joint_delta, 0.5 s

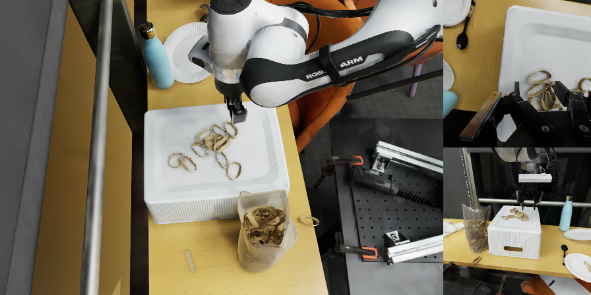R joints -17 27 5 -97 -4 123 -28, 651 -144 230, -2 -1 -100, -32 95 0, 60. Camera 640 332 985, 4 -44 -90, -100 -6 -1

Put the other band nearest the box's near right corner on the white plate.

R511476497468516519436499
